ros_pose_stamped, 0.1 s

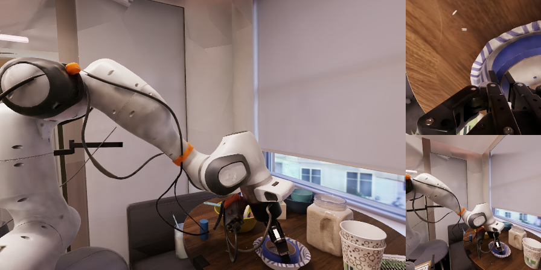R 552 -164 43, 30 -19 -94, 53 85 0, 12. Camera 132 -539 392, 45 89 -6, 89 -45 -1
pose: {position: {x: 0.5516, y: -0.1641, z: 0.0434}, orientation: {x: 0.269, y: 0.946, z: -0.050, w: 0.173}}
gripper: {position: 0.0119}

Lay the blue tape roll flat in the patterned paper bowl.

pose: {position: {x: 0.5495, y: -0.1641, z: 0.0457}, orientation: {x: 0.268, y: 0.946, z: -0.051, w: 0.173}}
gripper: {position: 0.0000}
